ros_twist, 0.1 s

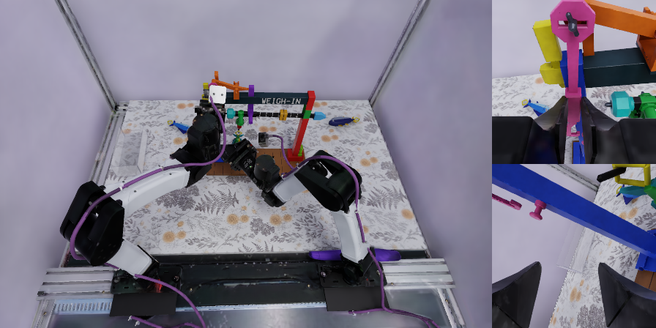R 384 88 145, 80 60 8, 33 -32 -89, 60. L 416 110 305, 100 -2 2, -1 -99 -13, 14. Camera -199 42 899, 57 -4 -82, -3 -100 2

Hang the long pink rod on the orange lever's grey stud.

right_twist: {linear: {x: 0.000, y: 0.000, z: 0.000}, angular: {x: 0.00, y: 0.00, z: 0.00}}
right_gripper: {position: 0.060}
left_twist: {linear: {x: 0.000, y: 0.006, z: -0.023}, angular: {x: -0.05, y: 0.00, z: 0.02}}
left_gripper: {position: 0.000}
